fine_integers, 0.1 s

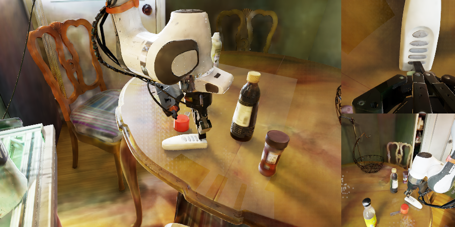R 512 42 35, 16 -3 -99, 19 98 0, 0. Camera 224 -419 456, 32 78 -55, 93 -37 1
51155,4191,3471,2893,29645,-217,0

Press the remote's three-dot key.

51039,4203,6446,2890,29665,-200,44
